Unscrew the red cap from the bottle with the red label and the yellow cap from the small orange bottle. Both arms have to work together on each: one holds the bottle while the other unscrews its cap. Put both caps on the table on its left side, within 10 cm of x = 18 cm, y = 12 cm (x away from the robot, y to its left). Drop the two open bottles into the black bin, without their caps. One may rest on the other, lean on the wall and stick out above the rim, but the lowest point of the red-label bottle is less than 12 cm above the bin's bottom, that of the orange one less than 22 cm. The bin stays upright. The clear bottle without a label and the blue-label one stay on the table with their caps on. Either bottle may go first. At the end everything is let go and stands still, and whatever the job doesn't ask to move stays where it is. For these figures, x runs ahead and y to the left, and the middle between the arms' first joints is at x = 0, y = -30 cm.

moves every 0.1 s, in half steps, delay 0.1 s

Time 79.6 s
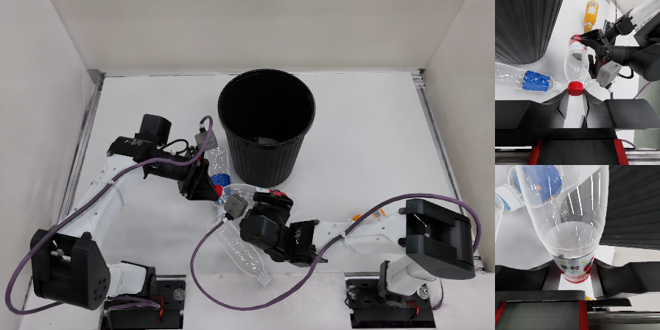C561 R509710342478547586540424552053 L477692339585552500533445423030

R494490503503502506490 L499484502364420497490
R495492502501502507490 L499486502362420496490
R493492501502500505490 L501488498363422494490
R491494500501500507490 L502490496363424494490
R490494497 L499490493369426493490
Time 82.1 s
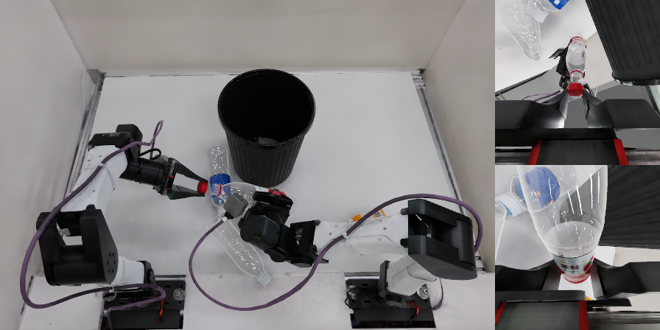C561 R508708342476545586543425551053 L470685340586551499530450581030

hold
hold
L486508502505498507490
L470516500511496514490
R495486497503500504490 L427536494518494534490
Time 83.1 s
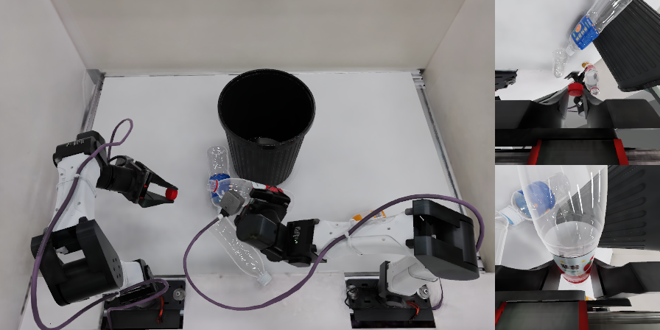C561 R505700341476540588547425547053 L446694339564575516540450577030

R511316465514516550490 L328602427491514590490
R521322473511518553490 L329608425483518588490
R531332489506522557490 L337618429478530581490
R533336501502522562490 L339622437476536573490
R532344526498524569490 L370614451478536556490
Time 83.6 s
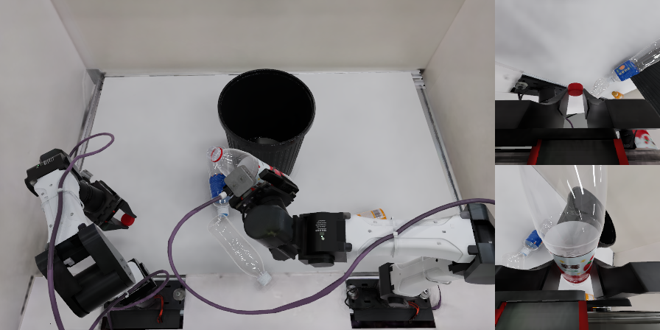C561 R504664337473522594574442535053 L417711328521597510562479575030

R528350546495526574490 L399604464481534542490
R523374577494528573490 L437586478490526528490
R515396598493528571490 L459574488494518520490
R495442610492522559490 L474564493497508514490
R476480616491516547490 L482556495499504511490
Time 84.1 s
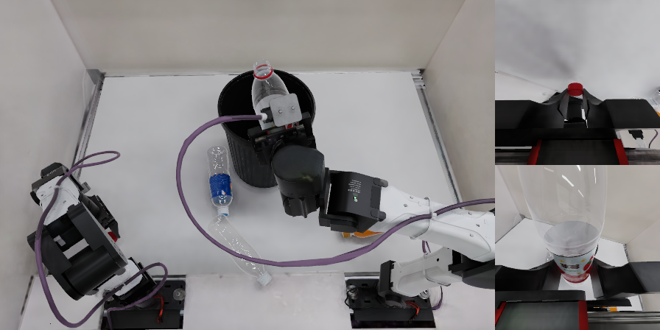C561 R510634350486511598597483516053 L404727323505600498576497565030

R469522617488512536490 L488544496500502509490
R466540618488510532490 L492534494501500507490
R469572608484512521490 L495524493
R472596602481512515490 L497520492
R476610580478510507490 L499516488
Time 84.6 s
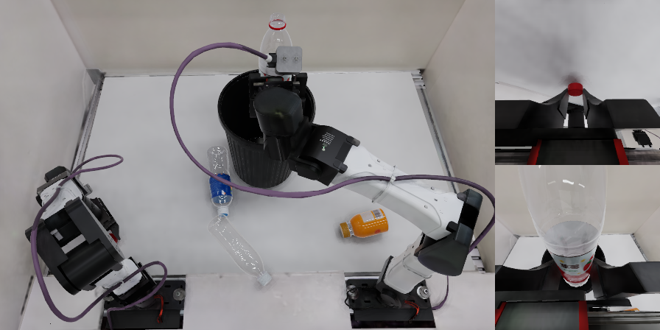C561 R509639375502515599600500498053 L402731323502600500577499564030

R481614562478510500490 L500516487
R489598539479506498490 L500516487
R491580527483506498490 L501516485
R494558515487504500490 L502512488
R495544509490502502490 L499508493
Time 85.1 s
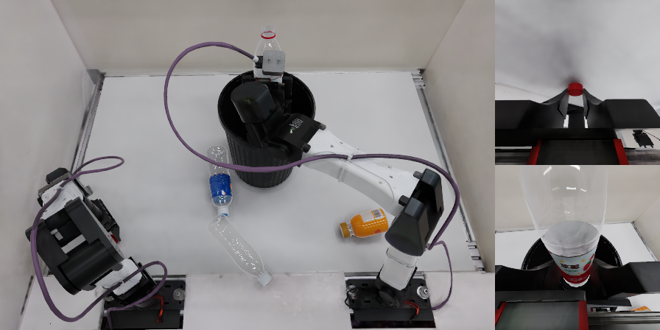C561 R507658387512527596599495489053 L403733322502600499577500564030

R497528505492500503490
R496518503494500503490
R496512500
R492510498
R493510496
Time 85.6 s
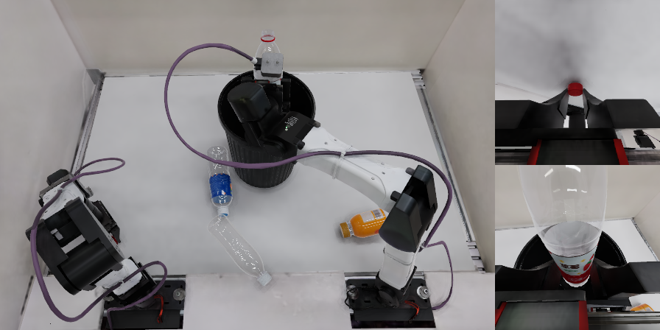C561 R508662389514529595599494487053 L402734322500600499577501564030

R493510496
R492508498
R492508498
R494506499
R496504498
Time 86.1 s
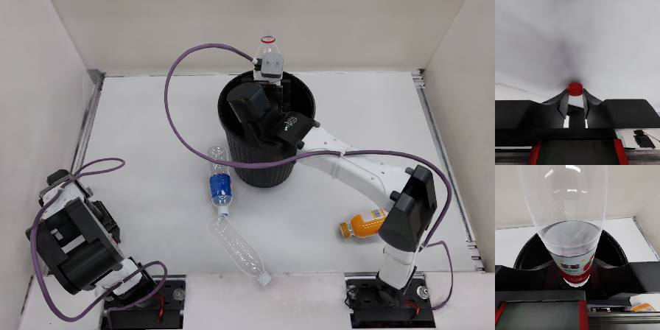C561 R507663388514530594599495487053 L402734322500600499577501564030

hold
hold
hold
hold
R501500498502500501537 L503498499500500500520
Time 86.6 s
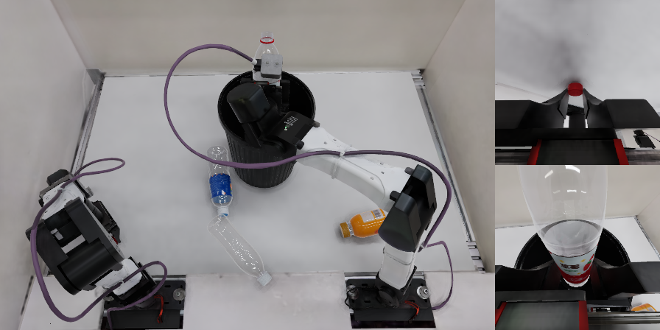C561 R507663388513531594599496488053 L402734322500600499577501564030

R501498498502500501537 L503498499500500500520
R514490494501502503534 L503482499500500500519
R527482487500504504500 L500466500
R564464468499510515500 L505444503503516506500
R601442449497516523500 L505424512509532514500
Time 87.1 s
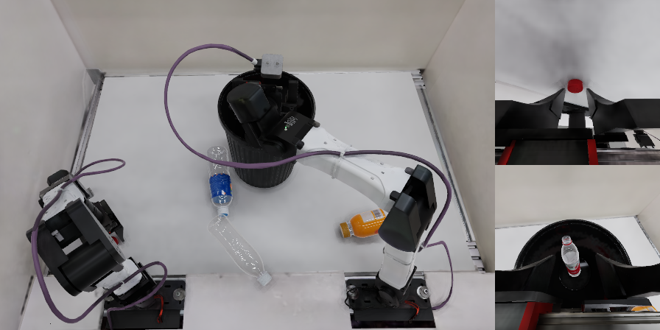C561 R507663388513531594599496488088 L403733321501600497577501564048

R642434430494522537500 L511418522517558524500
R664432418491528547500 L521420524520580531500
R669474410482532556500 L531434523519592532500
R663516407473532560500 L535444520516596533500
R645574404460536565500 L541458517513596532500
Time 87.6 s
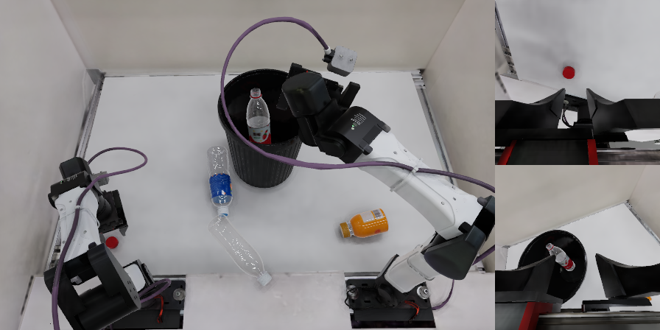C561 R534649376518536592593523473088 L408720324488598513594507533048

R629610403451538569500 L545466514509596530500
R603640402443542570500 L549472514509596530506
R583658401437544569500 L552472518511596531506
R564668398433548560500 L558476519514596530512
R553672399430548552500 L561476521517596529508
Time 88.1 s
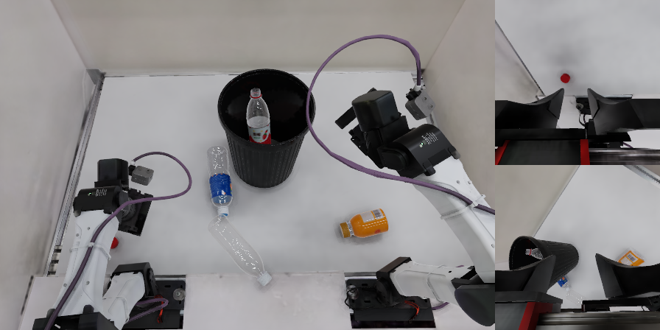C561 R560666361521565573566545440088 L419713327485594532594523475055

R544666394430548540500 L567476523517594527515
R542660389430546531500 L572476526520594526510
R537636391434540522500 L581476526523592525515
R531618392439534513500 L588478526524590524509
R525590405448526509500 L590476526528580519513
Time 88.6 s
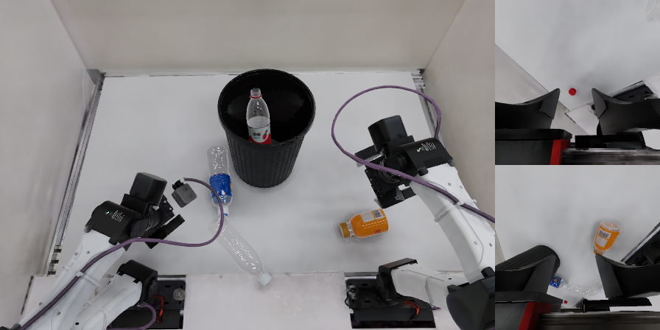C561 R571694345521592533534525410088 L433710328499588548558539429075

R520574414454522506500 L589474528529572513508
R517558428461516502500 L577476526529558509508
R513546437466512500500 L569476523527548505500
R508534450473508500500 L557478521524534501500
R506524458478506500500 L551480520521526499500
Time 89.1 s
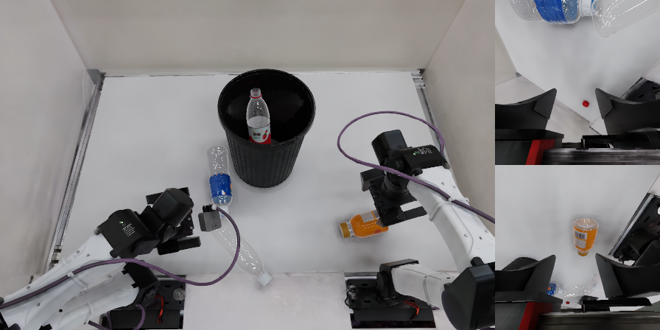C561 R574705335521597513523508403088 L447708329514583554520551416087

R506518467482504500500 L537482519516518499500
R505516469483502498500 L529484517513512498500
R507516470485502499500 L523488516510508498500
R505516469486500497500 L519488515510506498500
R505516469486500497500 L519488515508506497500
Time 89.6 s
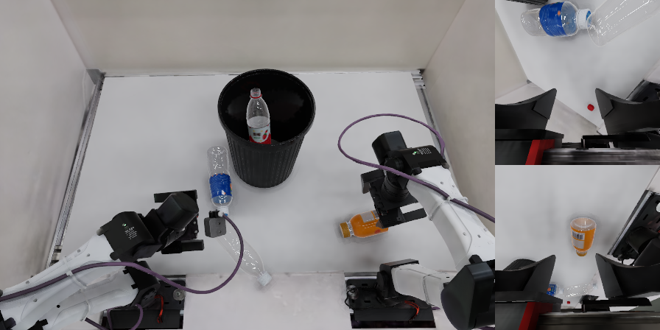C561 R574706334520597510521506402088 L450707330518581556513554417087

R505512473488500498500 L519488515508504497500
R504506484492500498500 L518490514509504496500
R502502492 L516490513508504497500
L513492509506502497500
L506494505
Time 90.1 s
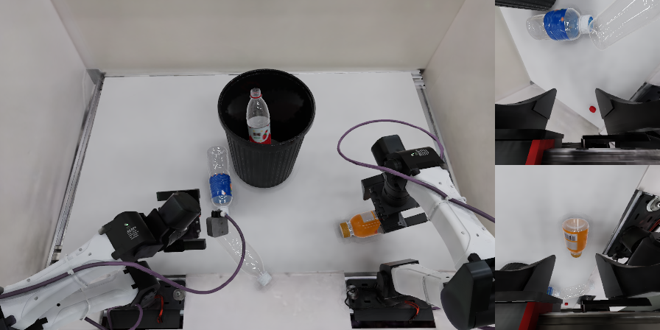C561 R575707330521598504521500402088 L452706331520579558511557418087

L504498502
L500498500
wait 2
R501504503500502504500
R503510504497502510500
R503532504495502522500
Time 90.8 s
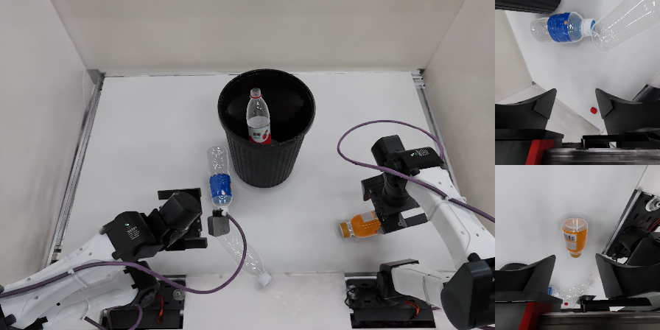C561 R575708330521598503520499402088 L453705332520578559512558419087

R503550506495500531500
R499570511500496531500
R493578519504492527500
R489572526509488518500
R489562530512490511500
